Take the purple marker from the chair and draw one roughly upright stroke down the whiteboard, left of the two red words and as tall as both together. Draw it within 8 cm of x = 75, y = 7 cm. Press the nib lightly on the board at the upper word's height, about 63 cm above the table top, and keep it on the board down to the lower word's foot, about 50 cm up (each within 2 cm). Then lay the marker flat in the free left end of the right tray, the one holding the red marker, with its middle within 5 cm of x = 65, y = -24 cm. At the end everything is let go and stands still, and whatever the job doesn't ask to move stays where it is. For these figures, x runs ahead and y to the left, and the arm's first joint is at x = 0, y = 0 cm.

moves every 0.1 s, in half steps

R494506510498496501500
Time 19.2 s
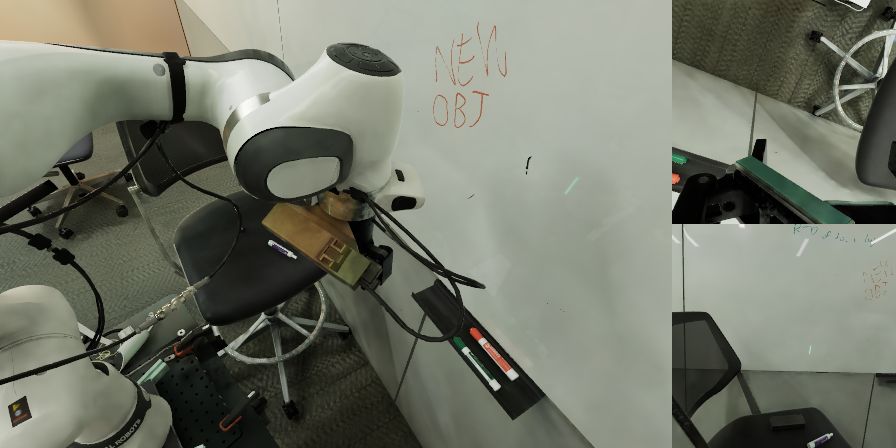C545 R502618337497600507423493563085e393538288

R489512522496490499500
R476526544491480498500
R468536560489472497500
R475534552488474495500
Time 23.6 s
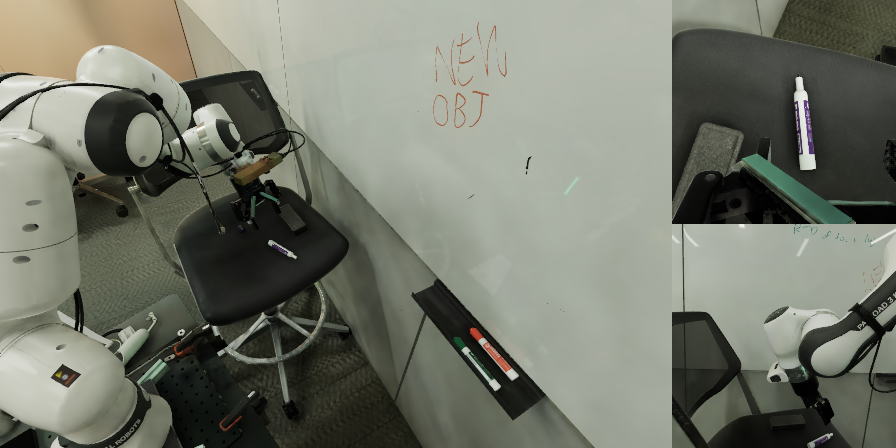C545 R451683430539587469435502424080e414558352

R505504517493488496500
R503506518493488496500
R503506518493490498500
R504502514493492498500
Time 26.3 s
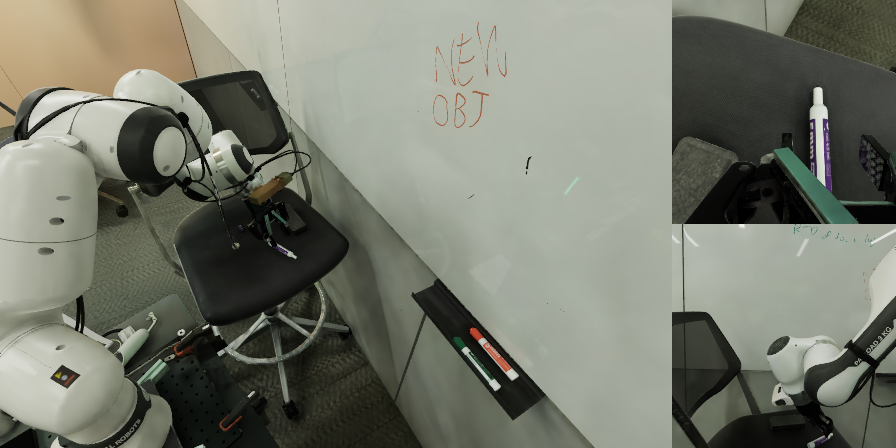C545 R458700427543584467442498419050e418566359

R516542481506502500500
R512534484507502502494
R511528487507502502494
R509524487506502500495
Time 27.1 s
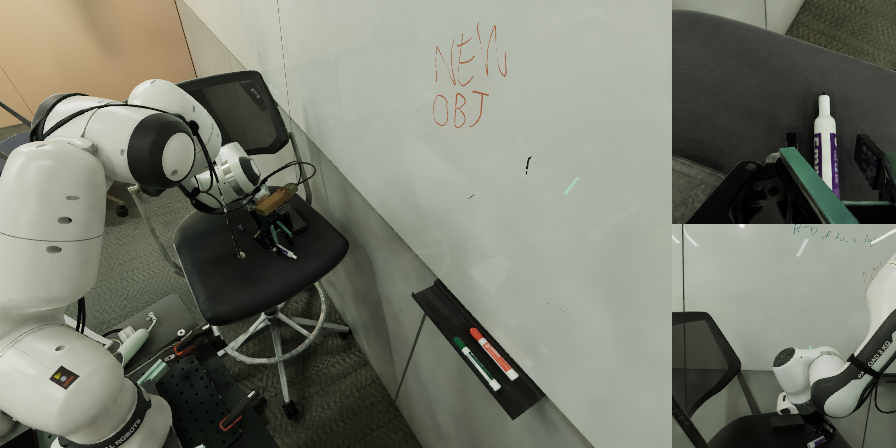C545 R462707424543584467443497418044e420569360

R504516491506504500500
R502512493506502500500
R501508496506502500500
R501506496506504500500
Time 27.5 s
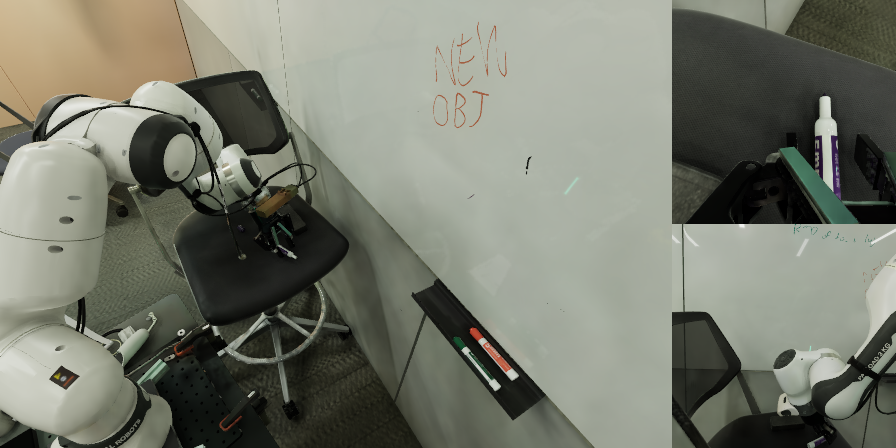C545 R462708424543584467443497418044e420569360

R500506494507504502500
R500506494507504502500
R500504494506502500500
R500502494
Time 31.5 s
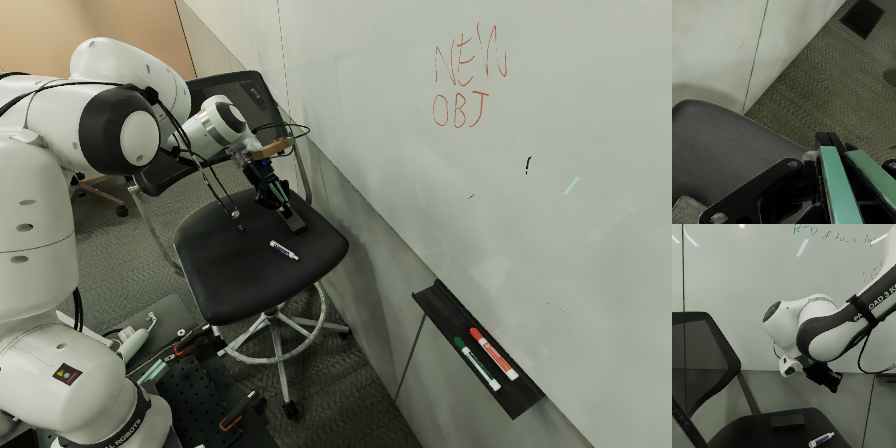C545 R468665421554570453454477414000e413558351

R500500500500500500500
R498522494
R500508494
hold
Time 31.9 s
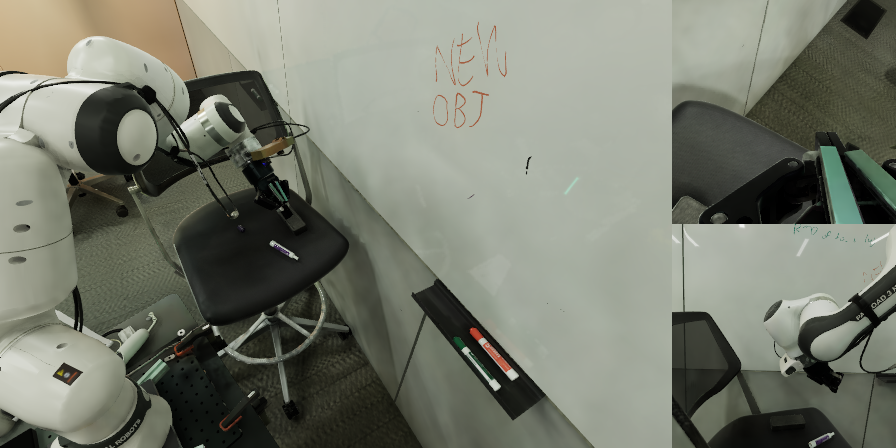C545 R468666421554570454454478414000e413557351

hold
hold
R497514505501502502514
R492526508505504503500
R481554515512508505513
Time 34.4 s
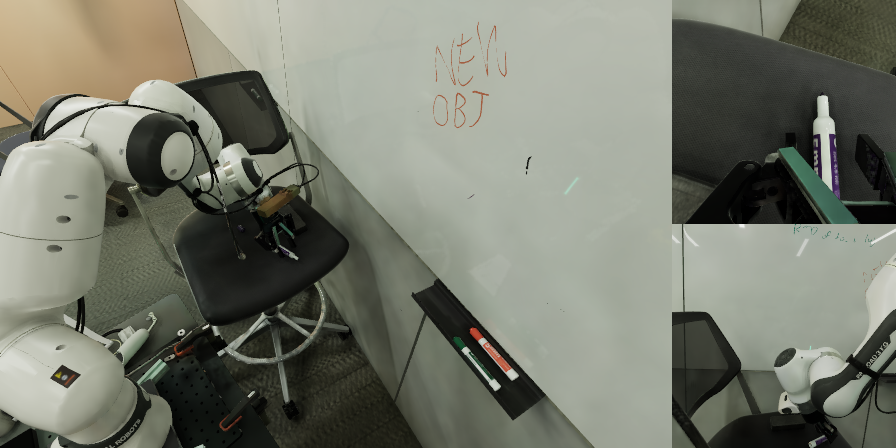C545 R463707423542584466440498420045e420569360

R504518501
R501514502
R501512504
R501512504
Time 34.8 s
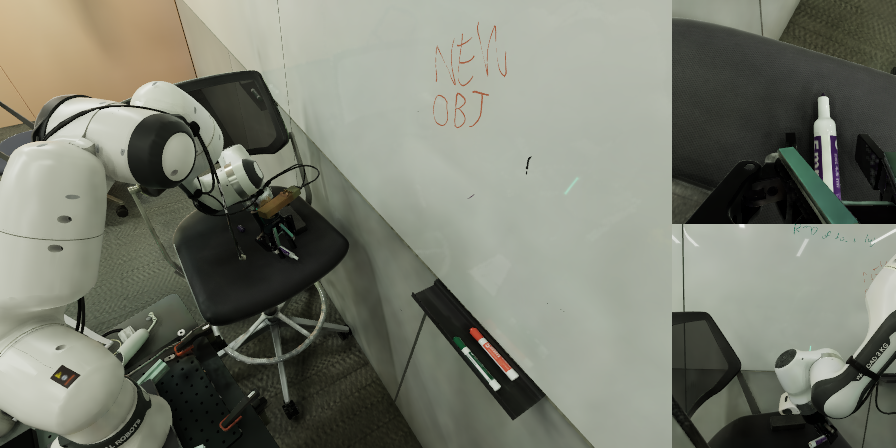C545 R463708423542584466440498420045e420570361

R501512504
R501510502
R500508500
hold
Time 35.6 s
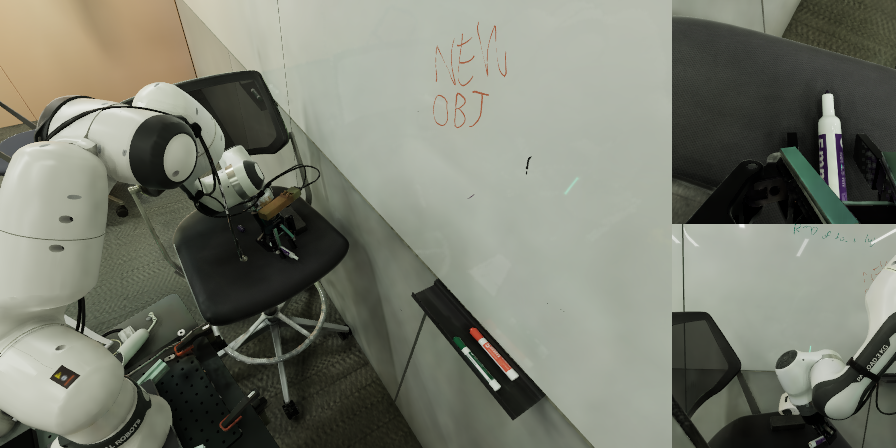C545 R464709424542585468440500420038e420570361

R499502498501500502460
R495504491497500503467
R491504488497502503475
R490506486497502503482
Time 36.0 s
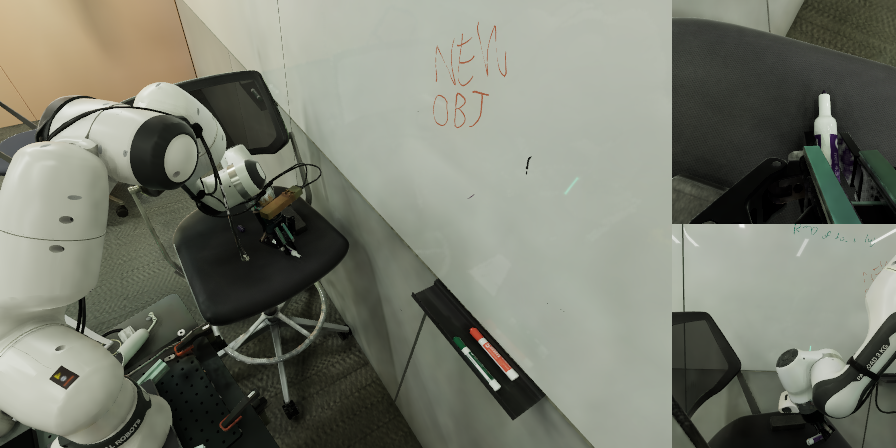C545 R465709425543585469440501420018e421570361

R490506486497502503482
R491504488496502501482
R491504488
R491504488
R491504488
R491504488
R491504488
R491504488
R491504488
R491504488
R491504488
R491504488
R491504488
R491504488
R491504488
R491504488
R491504488
R491504488
R491504488
R491490488
R491474488
R491438488488498501490
R493400489480492501490
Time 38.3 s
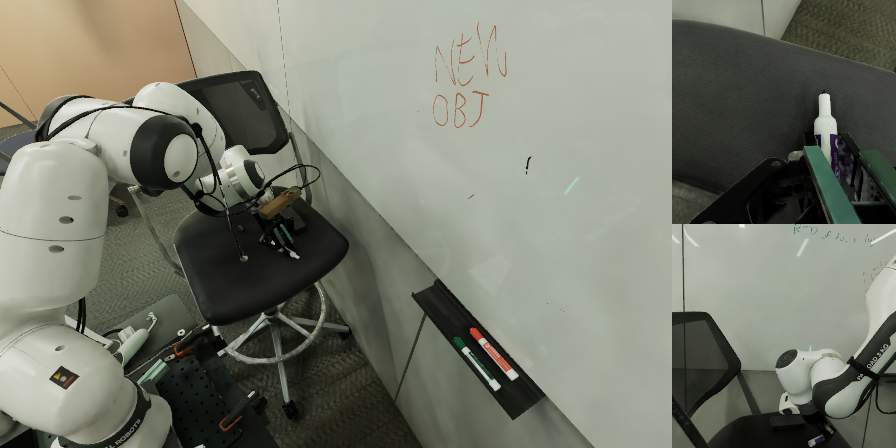C545 R464708423543584466440498420018e420569360

R501356496471486501490
R509322504467484501490
R509354510477488500490
R511354511475486500490
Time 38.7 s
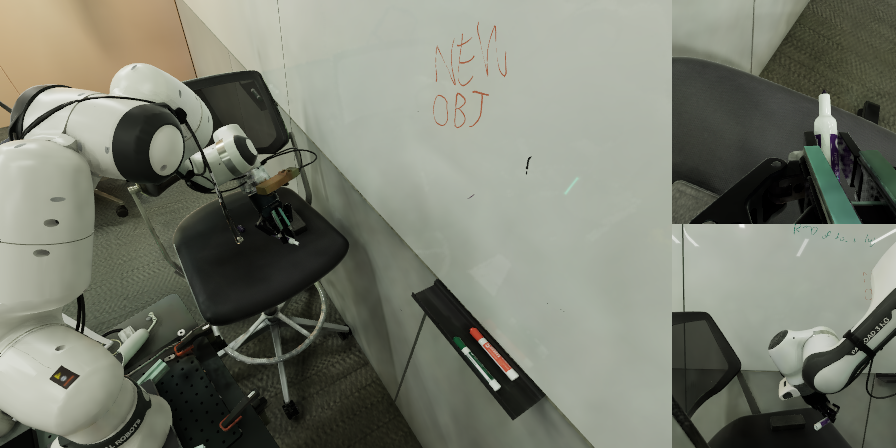C545 R465689421546578457446486417018e418564357

R512352505471484501490
R519338501463482502490
R523324502463482502490
R530318502463480500490
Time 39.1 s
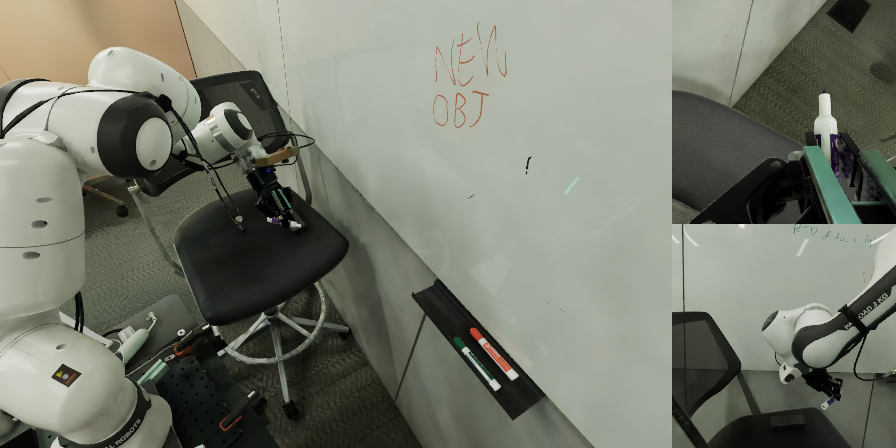C545 R468669419549569447453470417018e415561354

R533318501463480500490
R541318499460478498490
R545318498460478498490
R547318498460478496490
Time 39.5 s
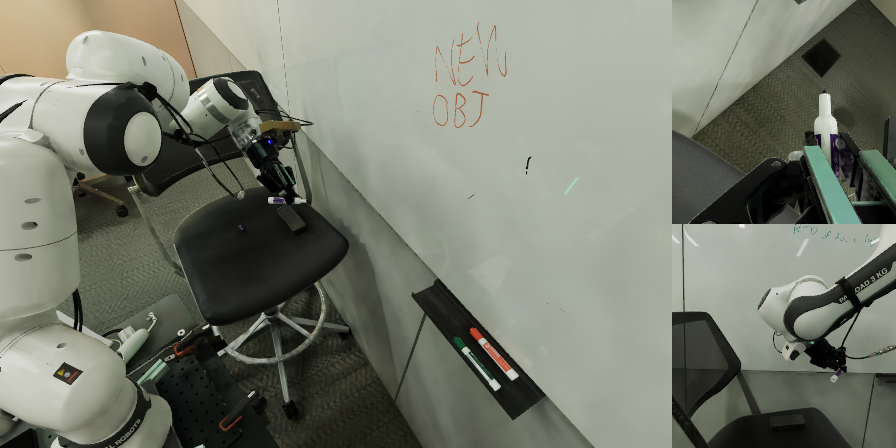C545 R473646417555557439461453421018e413558353

R547318496460478496490
R544318494462478496490
R542318495462478498490
R542316493460478498490
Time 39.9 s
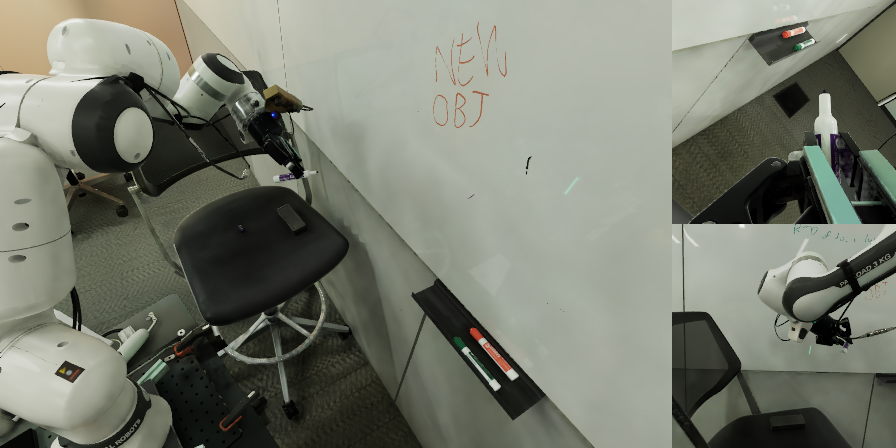C545 R480627415561545435468439427018e411557351

R528360497473486499490
R526360495472486497490
R529352492470484498490
R535332491464482497490
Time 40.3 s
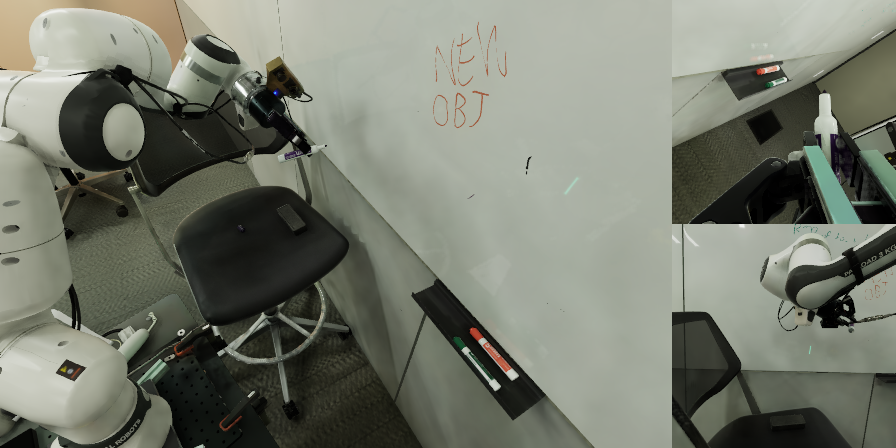C545 R485609414567534434474428436018e410555349

R539320490464482497490
R527360491475488498490
R527360493475488498490
R536354497470486498490
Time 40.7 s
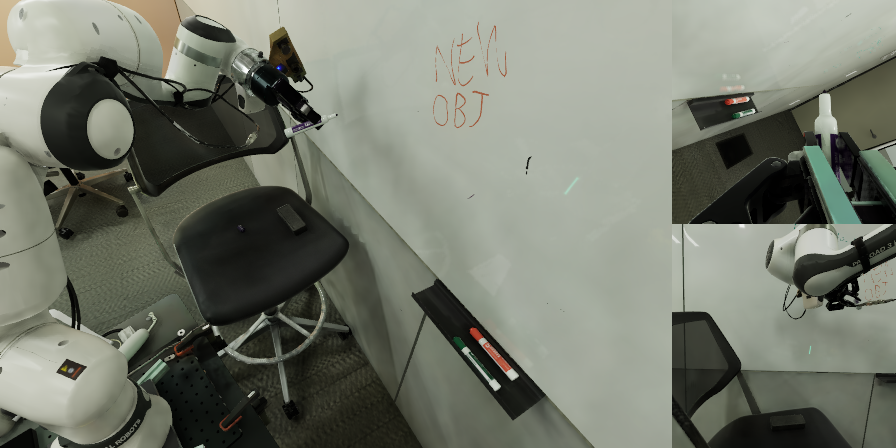C545 R491591412572524435478419446018e409552346

R548336500464482497490
R560330507460482498490
R570332512458480499490
R577346523458478499490
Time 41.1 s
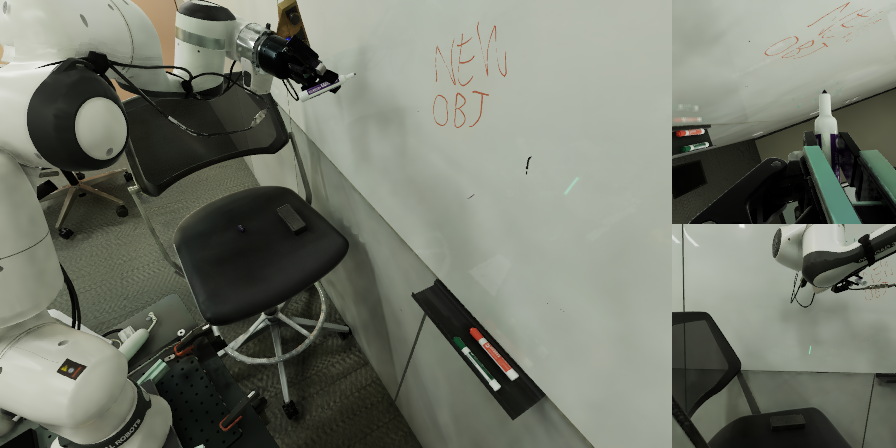C545 R501568413579508440482409464018e409551344

R582358530458478499490
R577382531465480499490
R568400531469484500490
R553420527477488498490
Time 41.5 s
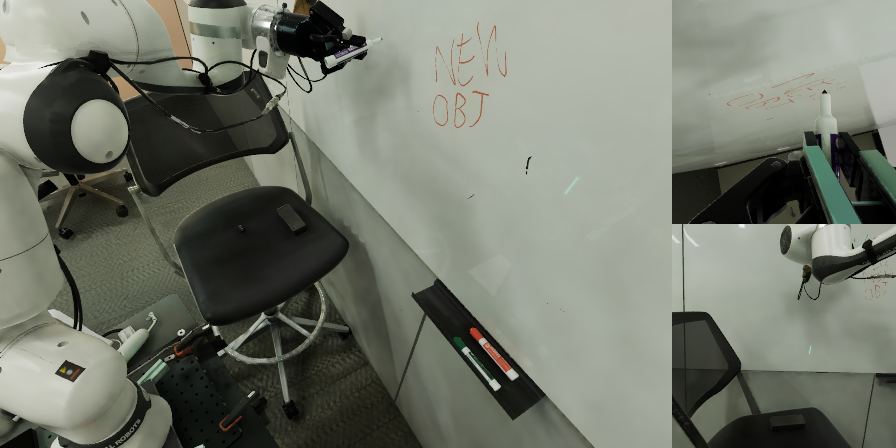C545 R513555417585498447485403479018e411550343

R538432525481490499490
R522448521489494497490
R511458518493498498490
R504462514
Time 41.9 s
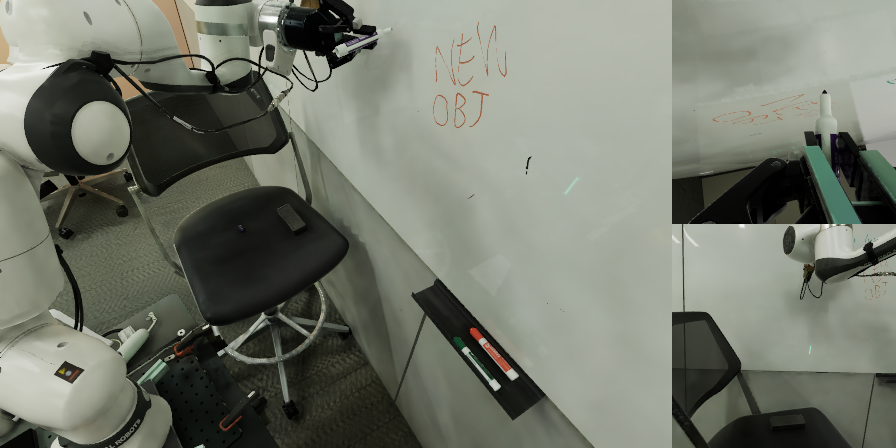C545 R516552418586495450486402485018e412551342

R501464512
R501464510
R501462510
R500468508
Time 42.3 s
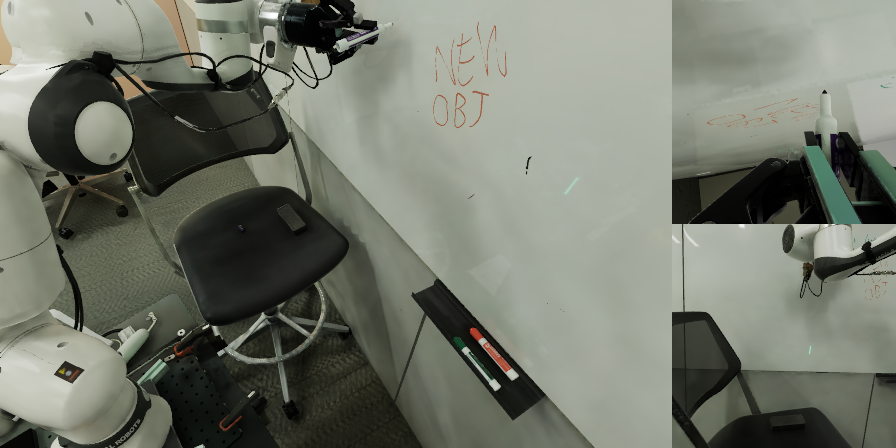C545 R517550419586495450485402486018e412551343

R500478506
R499490504
hold
hold
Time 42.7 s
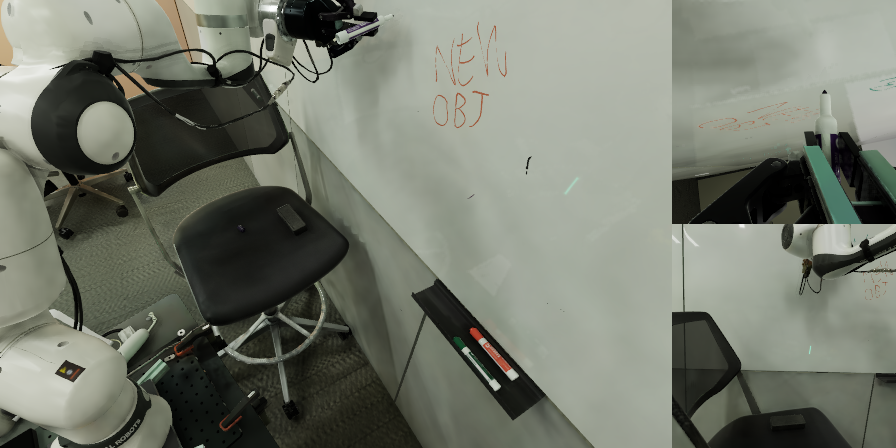C545 R517547420586494450485402485018e412552344

hold
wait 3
R507500502
R514500507
R522500511
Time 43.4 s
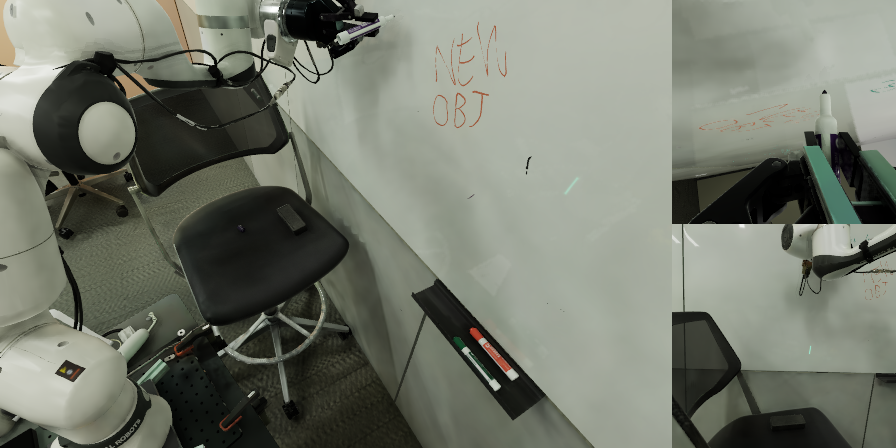C545 R517547420586494450485402486018e412552344

R526502514
R528502513
R526504514
R524504512
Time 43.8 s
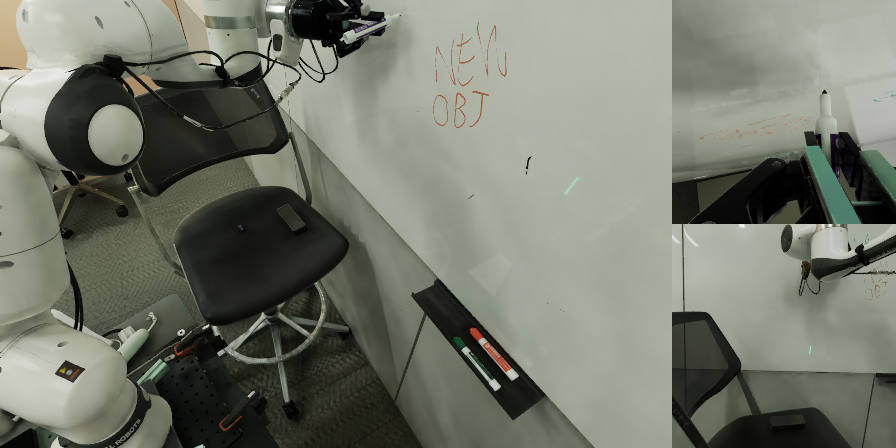C545 R520547422586493450484402486018e414554346

R522502511
R517502508
R514500507
R512500505
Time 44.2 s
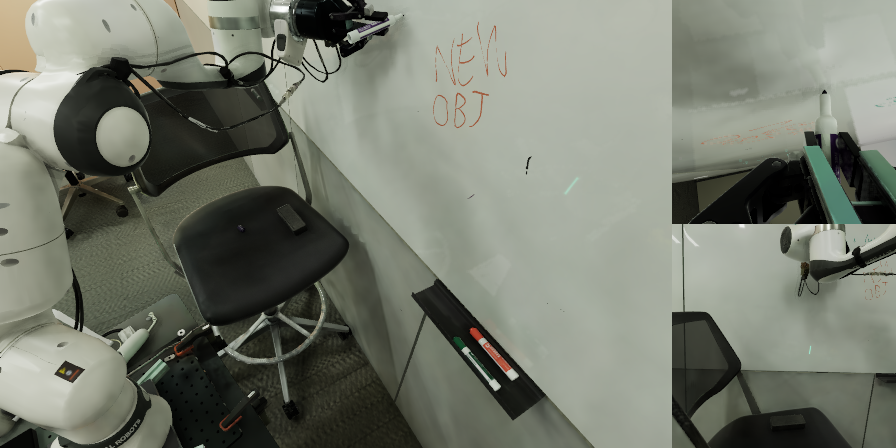C545 R522548423586493450484402486018e414555348

R512500505
R514502505
R514502505
R514506505
R512510505
R512516505
R511522503
R511530503
R511538503
R511544503
R511550503
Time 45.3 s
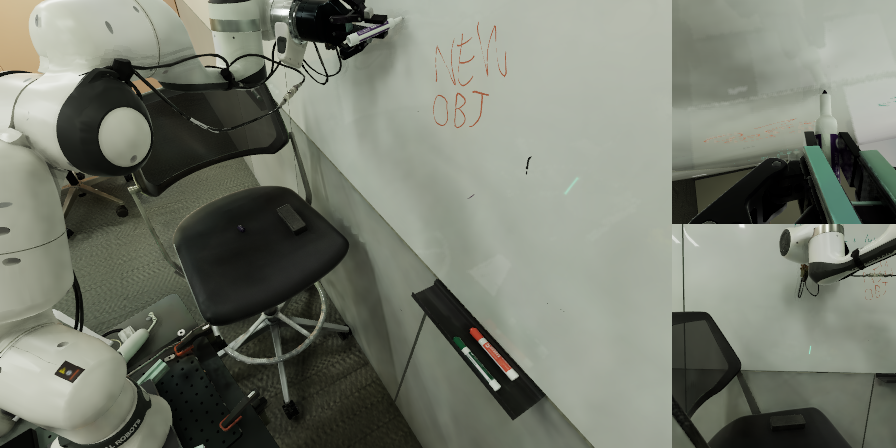C545 R522549423586493449484402487018e415556348

R511552503
R511554501
R511554501
R511554501
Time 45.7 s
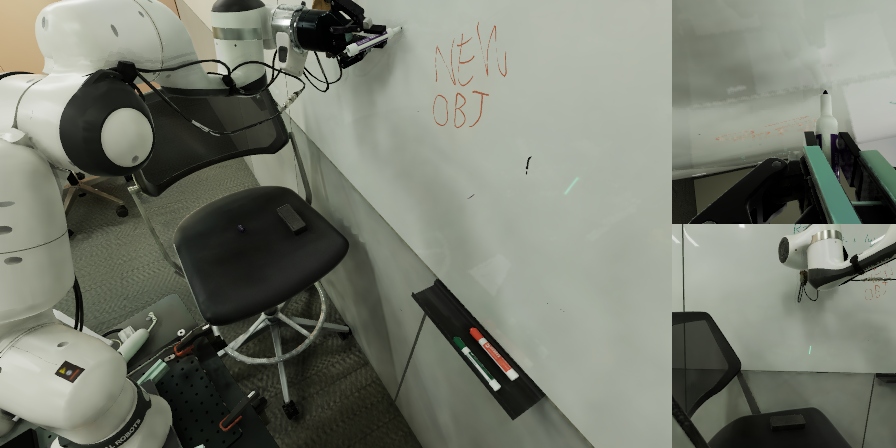C545 R522554423586492449483402487018e415556349

R510554499505496503490
R510554499505496503490
R510554499505496503490
R510554499505496503490
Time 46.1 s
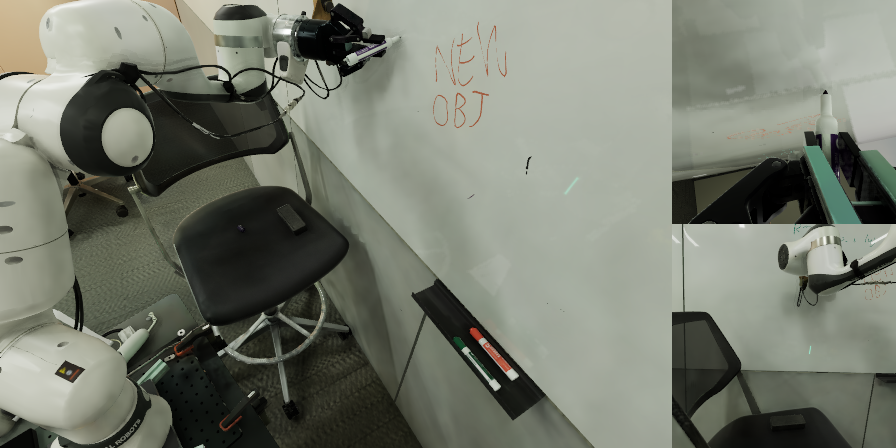C545 R521558423586491449483402487018e415556349

R512556499505496503490
R512556499505496505490
R512556499505498505490
R512556497505498505490
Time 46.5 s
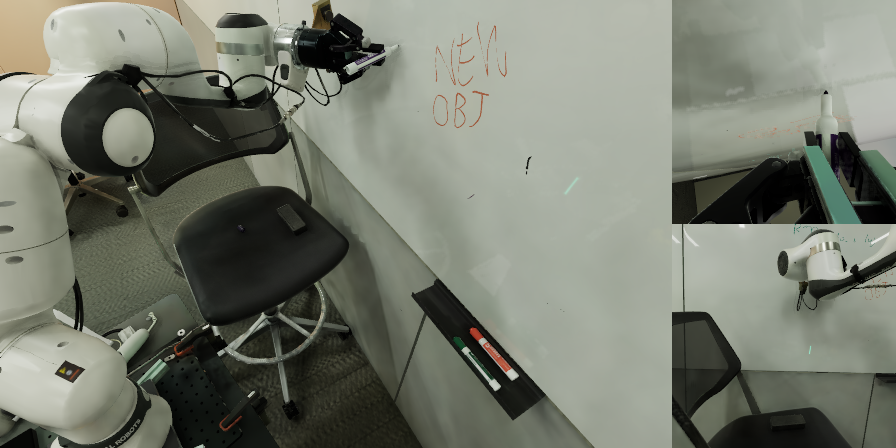C545 R521561423586491450482402487018e415556349

R512558497505498505490
R512560497505498505490
R512560497505498505490
R512560497506498507490
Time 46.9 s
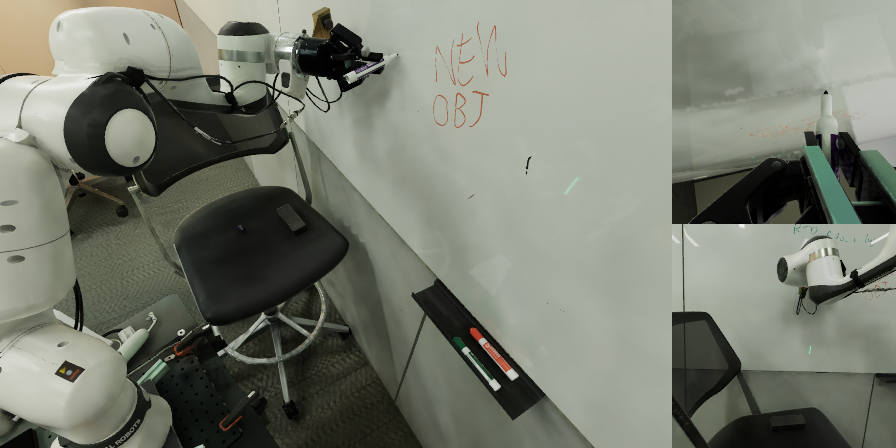C545 R521566424586490450482402488018e415557350

R512560497506498507490
R512560497506498507490
R512560497506498507490
R512562497506498507490
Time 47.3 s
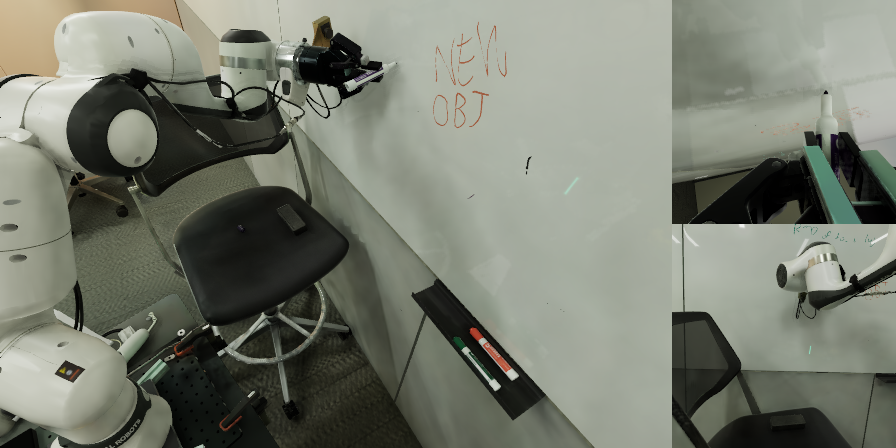C545 R521570424586490450482402488018e415557351

R511562495506498507490
R511562495506498507490
R513552494506498507490
R513550494506498507490
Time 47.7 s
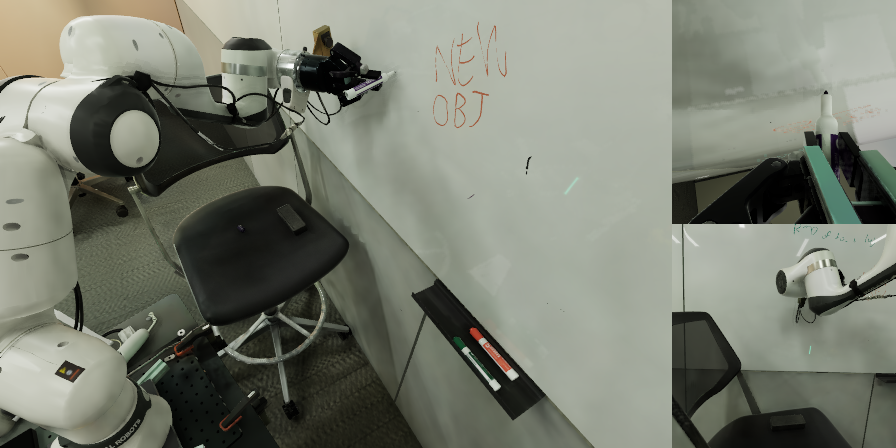C545 R521574424586490450482402488018e415558351

R513548494506498507490
R511548495508498506490
R511550495508498506490
R513550494506498507490
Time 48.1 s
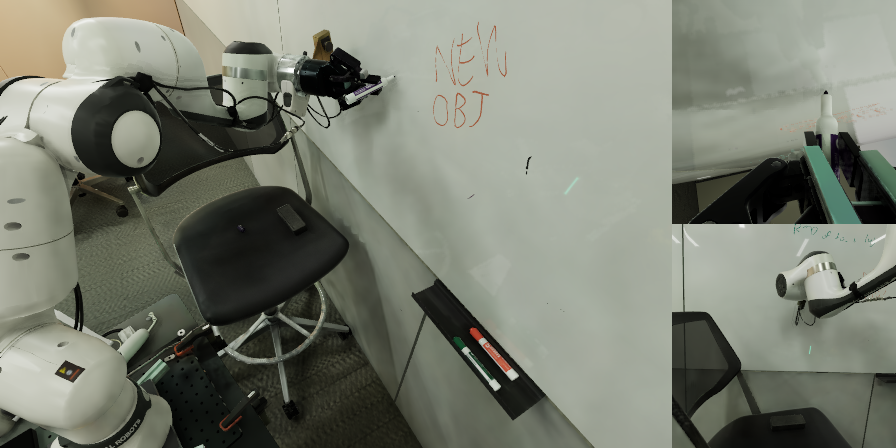C545 R521576424586490450482402488018e415558351

R513550494506498507490
R513544494506498507490
R513540494506498507490
R513534494506498507490
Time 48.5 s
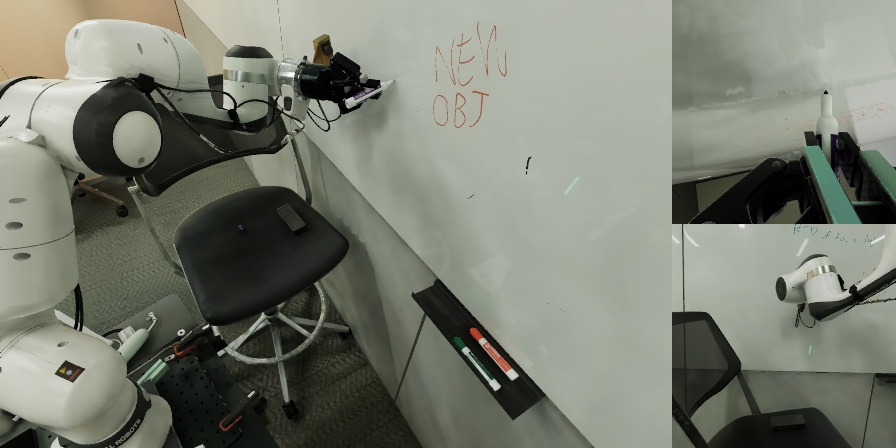C545 R521578424586490450482402488018e415558352

R511532495508498506490
R511532495508500506490
R511532495508500506490
R511526495506500507490
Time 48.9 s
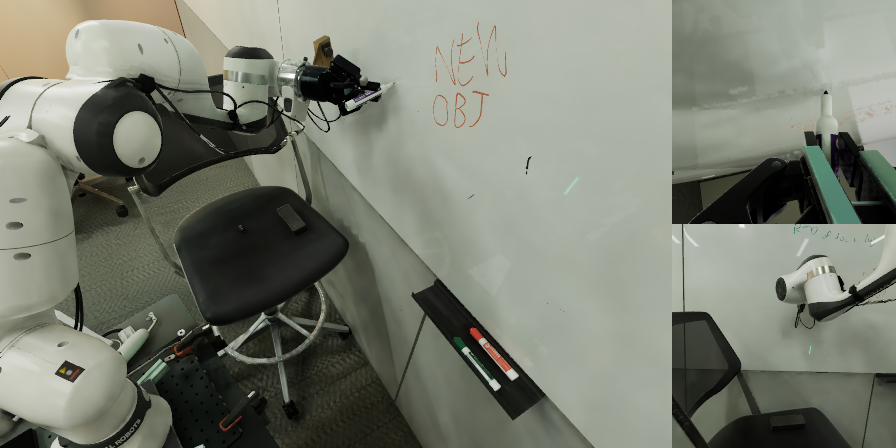C545 R521580424586491450482402487018e415559352

R511522495503498505490
R511516495
R512514497
R510512497
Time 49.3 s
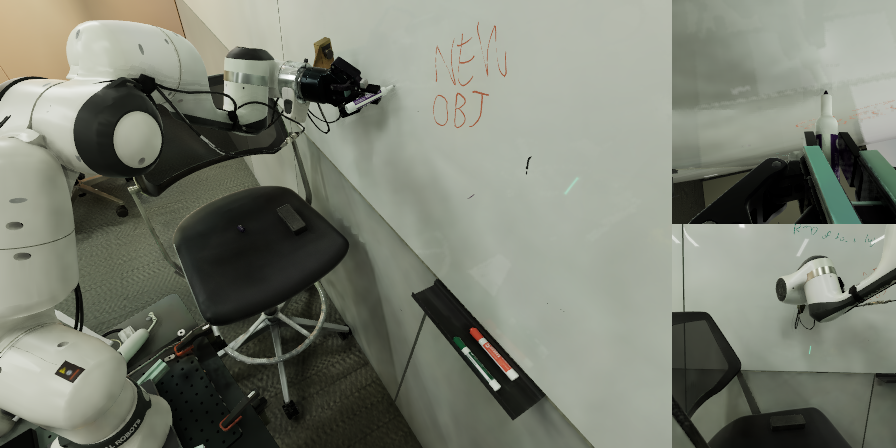C545 R522581423586492450483402486018e416559352

R510512497
R510512497
R510512497
R510510497
R510510497
R510510497
R510510497
R510510497
R510510497
R510510497
R510508497
R510508497
R510508497
R510508497
R510508497
R510508497
R510508497
R497508490503500503490
R485510483
R467518461515504500490
R449524441526508497490
